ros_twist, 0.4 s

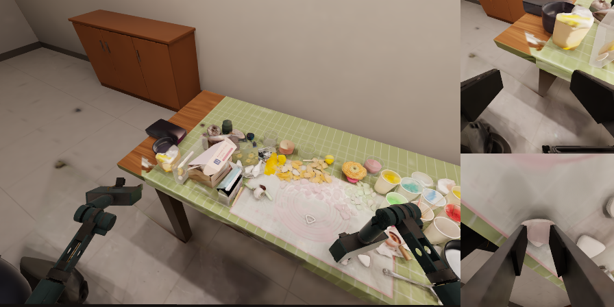R 367 -395 23, -1 0 -100, 30 -95 0, 26. L 608 404 93, 76 0 -65, 0 -100 -1, 80. Base. Camera 105 0 824, 69 0 -73, 0 -100 0

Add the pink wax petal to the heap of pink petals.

right_twist: {linear: {x: 0.097, y: -0.001, z: 0.040}, angular: {x: 0.00, y: 0.00, z: -0.01}}
right_gripper: {position: 0.022}
left_twist: {linear: {x: 0.000, y: 0.000, z: 0.000}, angular: {x: 0.00, y: 0.00, z: 0.00}}
left_gripper: {position: 0.079}
cmd_vel: {linear: {x: 0.000, y: 0.000}, angular: {z: -0.003}}
